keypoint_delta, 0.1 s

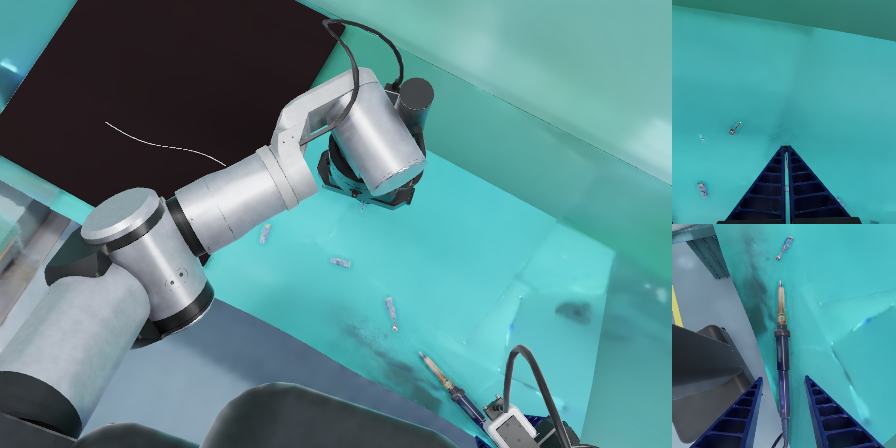R 199 1066 -24, -38 82 43, 75 0 66, 43. L 40 1076 281, 4 100 4, 95 -2 -32, 5. Camera 1113, 0 98 22, 100 0 0

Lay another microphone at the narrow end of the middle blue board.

R500500500496500497503500503 L503495488481501510488499490
